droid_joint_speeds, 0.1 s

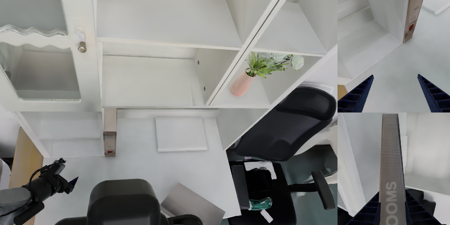R joints 31 -75 82 -110 103 92 -34, 55 -369 127, 92 -1 -40, 40 -1 92, 37. L joints -55 94 -93 -137 -20 25 -3, 330 183 145, 59 -49 -64, -65 -76 -1, 89. Camera 3 3 1257, 48 -24 -84, -12 -97 21

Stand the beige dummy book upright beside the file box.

[-0.01, -0.01, -0.01, -0.05, 0.00, -0.01, -0.04, 1.00, 0.00, 0.00, 0.00, 0.00, 0.00, 0.00, 0.00, 0.14]
